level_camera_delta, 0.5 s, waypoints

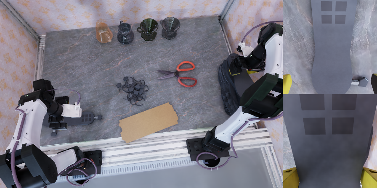R 450 720 353, -2 100 -9, 100 3 8, 67. L -371 790 171, 0 100 0, 6 0 -100, 92. Camera 878, -2 94 33, 100 2 0

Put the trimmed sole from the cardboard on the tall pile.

R505513498497502500465 L504508497499502500501
